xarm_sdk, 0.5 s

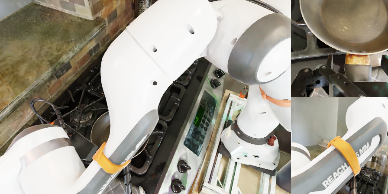R 422 354 81, -10 -58 -81, -99 13 3, 81. Camera 189 482 685, 28 -55 -79, -89 -45 0
arm.set_servo_cartesian([422.2, 353.8, 80.6, 177.9, -36.2, -96.5])
arm.set_gripper_position(775)

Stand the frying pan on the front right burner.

arm.set_servo_cartesian([420.6, 346.1, 80.2, 179.9, -34.8, -98.8])
arm.set_gripper_position(783)
